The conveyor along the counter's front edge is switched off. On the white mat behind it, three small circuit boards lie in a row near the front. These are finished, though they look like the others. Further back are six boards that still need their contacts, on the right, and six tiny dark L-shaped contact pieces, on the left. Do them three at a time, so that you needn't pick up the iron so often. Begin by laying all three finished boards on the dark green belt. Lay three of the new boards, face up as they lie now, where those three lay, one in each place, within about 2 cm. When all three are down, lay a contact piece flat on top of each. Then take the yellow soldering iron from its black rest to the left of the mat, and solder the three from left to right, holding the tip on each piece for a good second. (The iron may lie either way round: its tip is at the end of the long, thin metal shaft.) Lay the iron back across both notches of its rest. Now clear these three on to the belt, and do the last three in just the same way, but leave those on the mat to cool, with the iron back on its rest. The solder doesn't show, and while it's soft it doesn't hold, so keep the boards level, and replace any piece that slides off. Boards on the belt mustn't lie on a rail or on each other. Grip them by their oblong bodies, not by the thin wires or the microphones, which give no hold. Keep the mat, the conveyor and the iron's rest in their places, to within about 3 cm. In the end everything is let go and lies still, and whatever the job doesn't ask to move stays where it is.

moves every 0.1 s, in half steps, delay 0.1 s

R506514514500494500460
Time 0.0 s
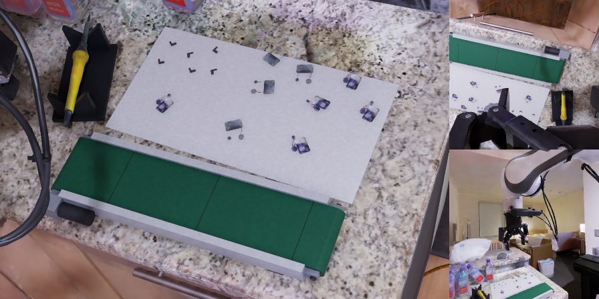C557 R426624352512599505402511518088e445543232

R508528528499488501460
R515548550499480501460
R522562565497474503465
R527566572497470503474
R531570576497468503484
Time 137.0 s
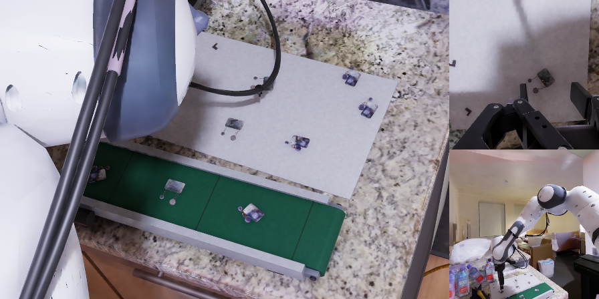C557 R447700410508600498458502409052e460566316

R496456501492448483500
R494458503492448483500
R484462504493446482500
R477464506493446482500
R469472508494448480500
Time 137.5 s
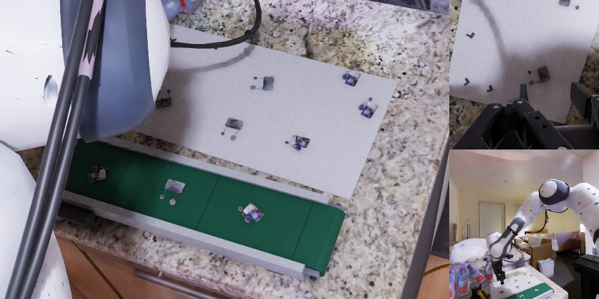C557 R445693411520598500491502400052e457564314

R466478508494448480500
R463486508497448480500
R463492508499448482500
R463496508500448480500
R463498508501448482500
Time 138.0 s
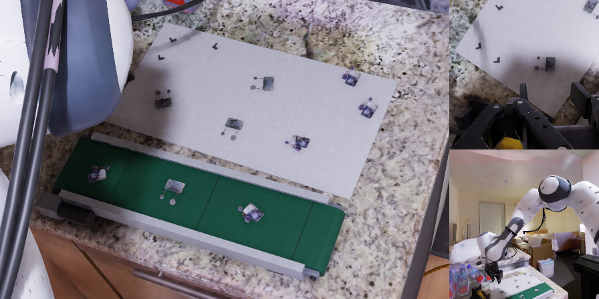C557 R438691413531595509525501403052e452563313

R460498508504448484500
R459498510506448486500
R459498510507448487500
R459496510509446486500
R460496511510446487500
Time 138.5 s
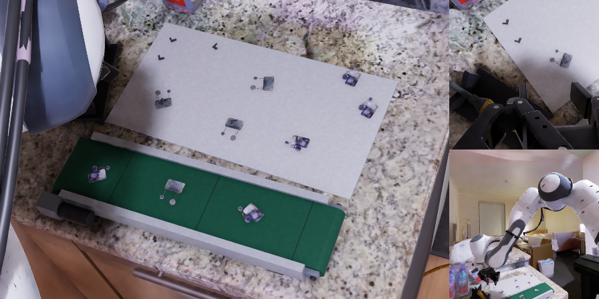C557 R430691414535591523555500417052e449562312

R460496511510446487500
R462498510511448489500
R463498511513448487500
R463502514514448489500
R463504517514448492500
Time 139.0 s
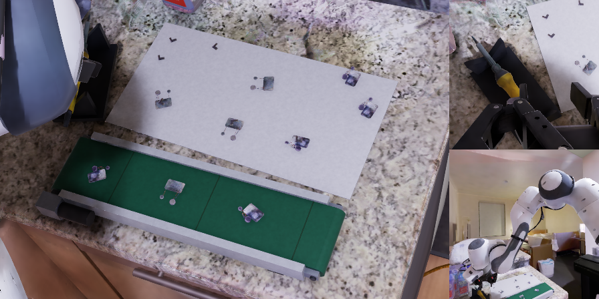C557 R423691416532585542581499441052e447561311

R467512521516450493500
R472516525516452496500
R479524530517452497500
R483534534516452499500
R487542538516452501500
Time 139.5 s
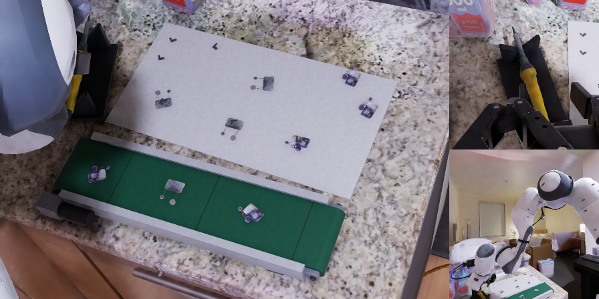C557 R418691419521579558595498469052e446562312

R489546542516454501500
R488548548511470506500
R488548551506484509500
R487544549501496510500
R486538545500500508500
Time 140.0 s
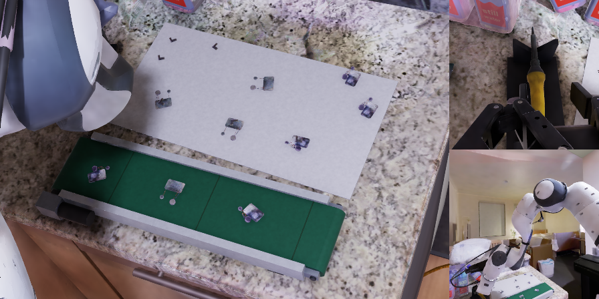C557 R419698424508574567600496492052e448567317

R486532540500500508500
R489530537500500508500
R489528534500500508500
R491526531501500507500
R491524528501500507500
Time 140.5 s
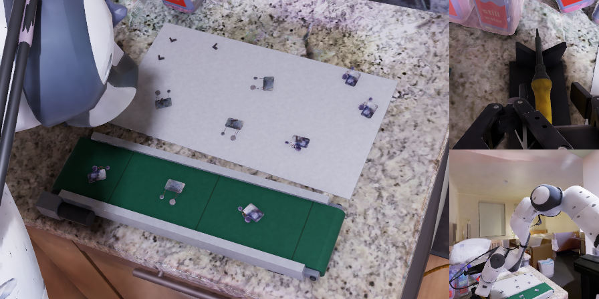C557 R418701427508574567600497492052e448570320

R491522525500500508500
R491520525500502508500
R493518524500502508500
R494518523500502508500
R493516521500502508500
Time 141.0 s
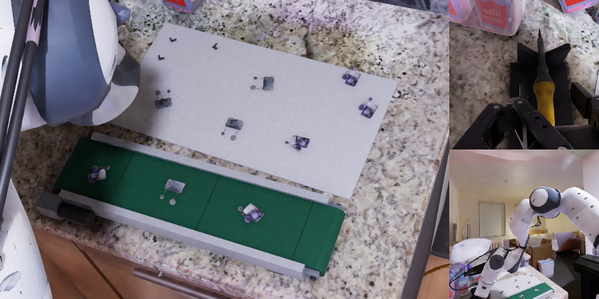C557 R418702428507574567600497493052e448572321

R494514520499502507500
R493514518499502507500
R494514517499502507500
R496514516499502507500
R497512511
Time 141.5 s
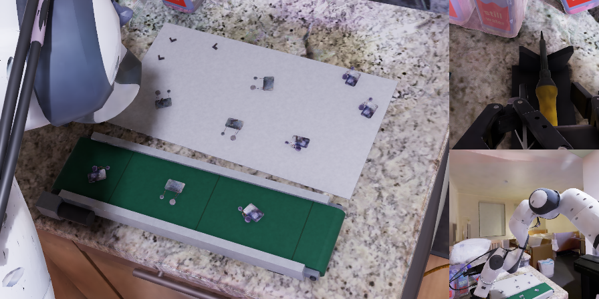C557 R418703430506574567600498493052e448574322

R496506507
R494502503
R493498499
R496496496
R499496496
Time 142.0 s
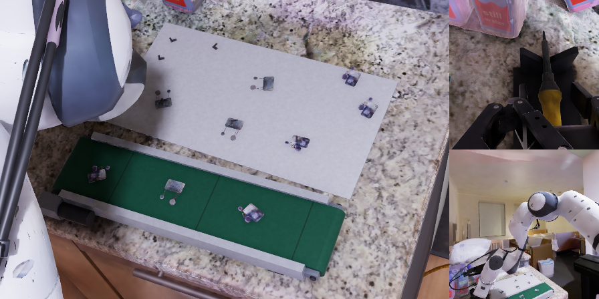C557 R417704431505574567600501492052e449576323

R503496497
R506496497
R506496497
R503496497
R501496496
R501496496
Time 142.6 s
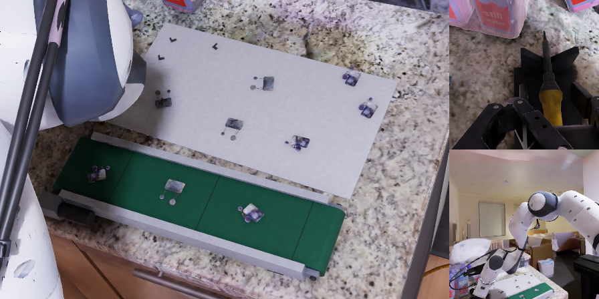C557 R417704431505574567600501492052e449576323

R501496496
R501498499501500499460
R501498499501500499460
R501498499501500499460
R501498499501500499462
R503498500501500499471
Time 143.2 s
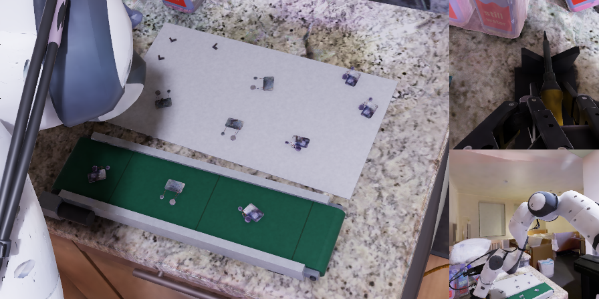C557 R417704431505574567600501492027e449575323

R503498500501500499475
R503478500501500499475
R501456499501500499475
R503438497
R506424494499502499490
R511432480486512500490
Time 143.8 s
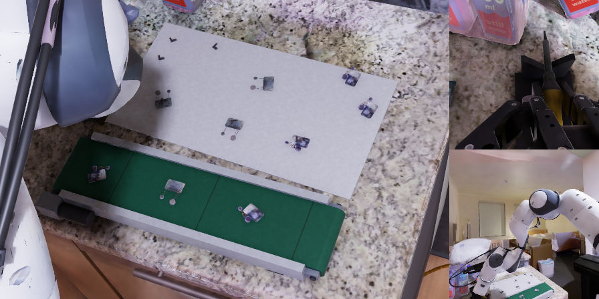C557 R417698431506573568600501491025e449572321

R519444470476520501490
R517462472476518501490
R519476462475520503490
R524486456470526504490
R533494451466530506490
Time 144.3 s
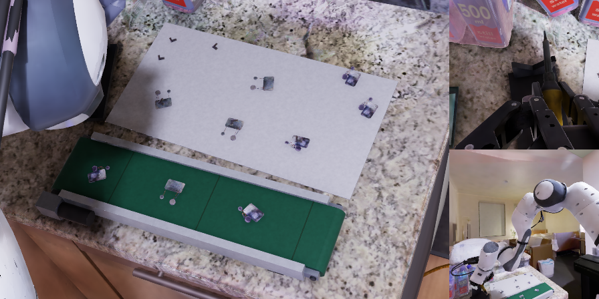C557 R419692427512582557597502477025e449565316

R534494446463532508490
R534494446463532511490
R537494446466534514490
R534494449467534515490
R531496449467534518490
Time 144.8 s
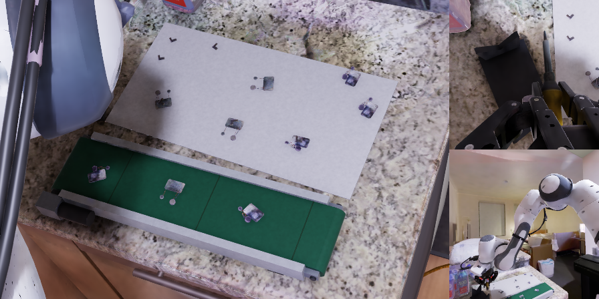C557 R426692417516594531588501452025e453561312

R530494451467534521490
R528494452469534523490
R528494455472534525490
R526496458473534527490
R516496470480524520490
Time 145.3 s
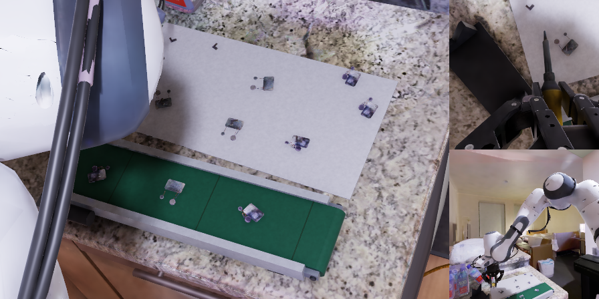C557 R432692407508599509573500431025e459560310

R513502476486518517490
R507506482489514514490
R504508482490512516490
R504506490493508513490
R503508497496504510490
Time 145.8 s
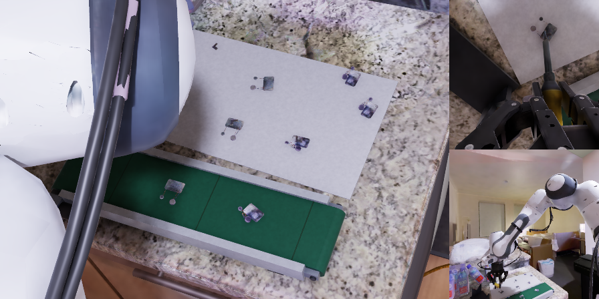C557 R435694401501600501564500423025e462560309

R500510503499500507490
R496514504499498507490
R493512510500498506490
R494512514500498506490
R494512517501498507490
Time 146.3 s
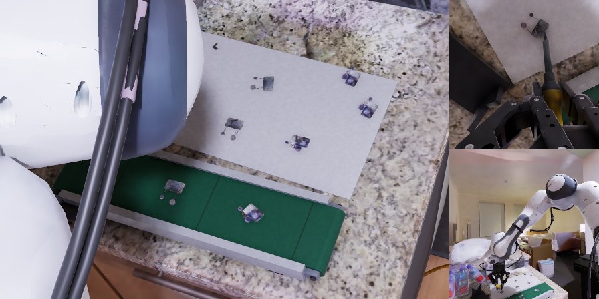C557 R436695399501600499563499423025e463560309

R494512520501498507490
R494512520503498506490
R496510521503498506490
R496508521503498506490
R497506523503498506490
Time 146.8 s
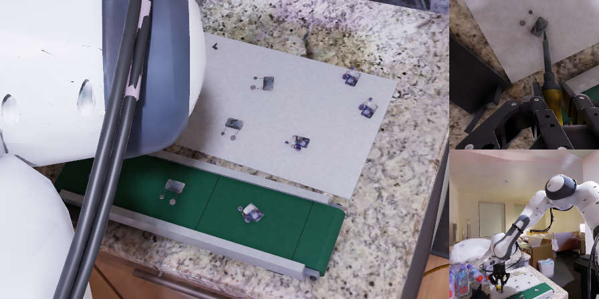C557 R436696399501600498563498423025e463560309

R497506523503498506490
R497506523503498506490
R497506523503498506490
R497504520
R499504516
R500502508
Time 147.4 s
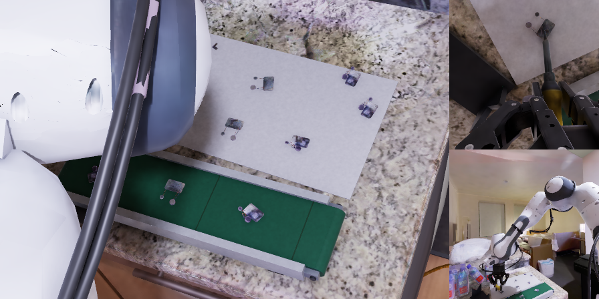C557 R435697401498600499564501423025e464561310

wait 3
R497498497
R497498497
R497498497
hold
hold
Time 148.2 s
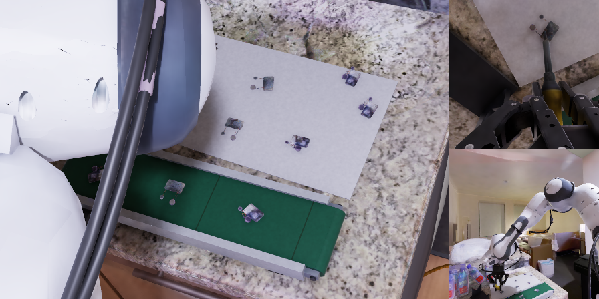C557 R435697402498600499564501423025e464562311

hold
R503498497
R503498497
R503498497
R504500496
R506504494
R504506493
R503506492
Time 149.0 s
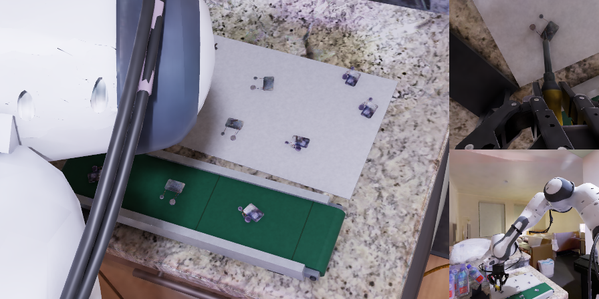C557 R435698402498600499564501423025e464562311

R500506492
R499504493
R499502496
hold
hold
R501504496499500499490
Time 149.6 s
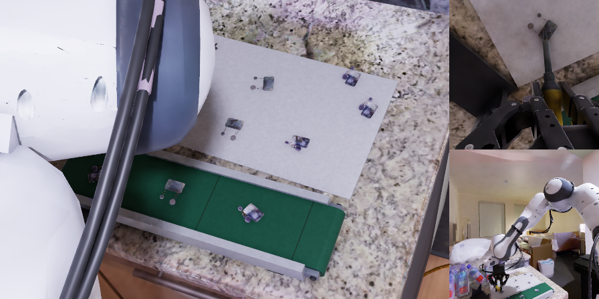C557 R435698401498600499564501423025e464562311

R500504494
R501504496
hold
hold
hold
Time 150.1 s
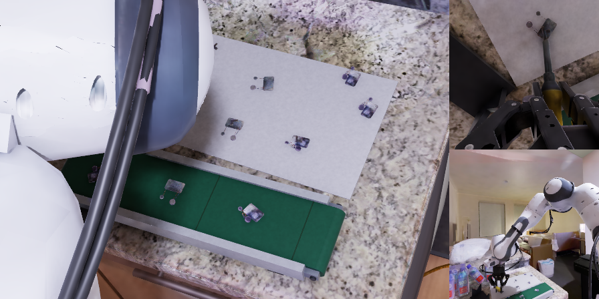C557 R435699400498600499564500423025e464562311

hold
R499502499
R499504499
R499504499
R499504499
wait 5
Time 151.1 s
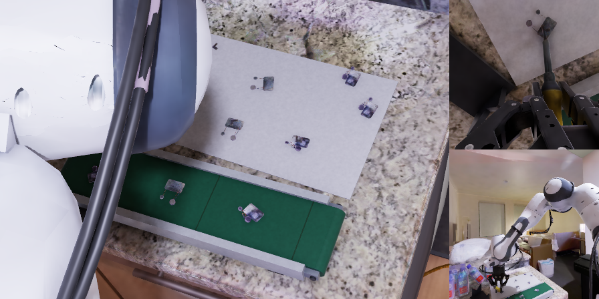C557 R435699400498600499564500423025e464562311

hold
hold
hold
hold
R500504500
R500506500
R500506500
R500504500
R500504500
R500504500
R500504500
R500504500
R500504500
R500504500
R500504500
R500504500
R500504500
R500504500
hold
hold
hold
hold
hold
hold
hold
hold
R501500504
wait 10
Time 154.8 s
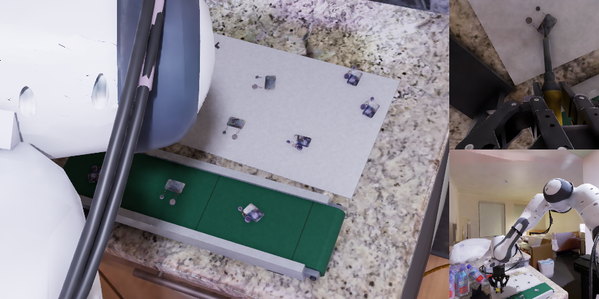C557 R435700400498600498564500423025e464563312

R500490506
R503482508503500500490
R503476511
R503470511504500499490
R503470508
R503470506
R513472496
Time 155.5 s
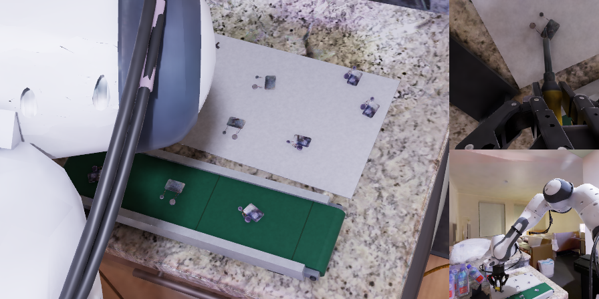C557 R436699403498600500563501423025e464563312

R523472486
R544474473
R561474462
R577474447
R584472440
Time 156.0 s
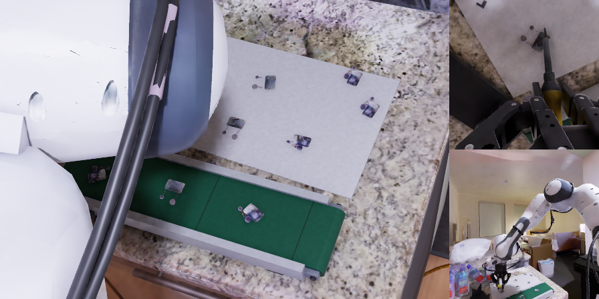C557 R443699402499600500562501422025e467562310

R565472444
R555470445
R544472448
R537472449499496501490
R533474453
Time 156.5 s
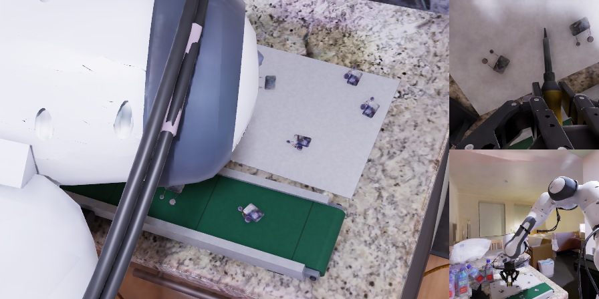C557 R455699396499600500563501422025e470559306

R527476459
R519478465
R513480468
R506478472
R503482475
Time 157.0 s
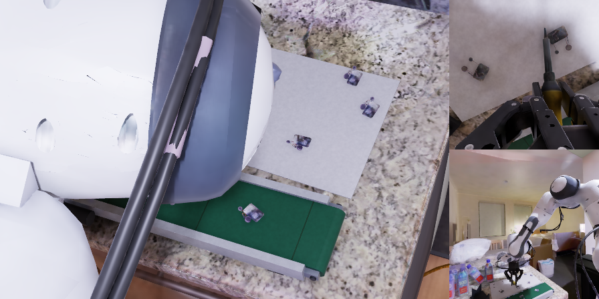C557 R461699392499600500563500422025e472558304

R502486476
R502486476
R502488479
R501488482
R500486483
